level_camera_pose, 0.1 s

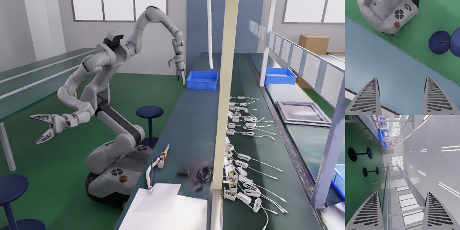R -676 556 1129, -39 -18 -90, -5 -98 21, 119. L 74 604 2192, 10 99 4, -37 0 93, 119. Base. Head 0 30. Camera 822, 0 39 92, 100 0 0
R331639532461482410495402521119 L518651798510599504463500593119 B500500500 E500500

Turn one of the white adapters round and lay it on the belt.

L519651798510599504463500593119 B510500491
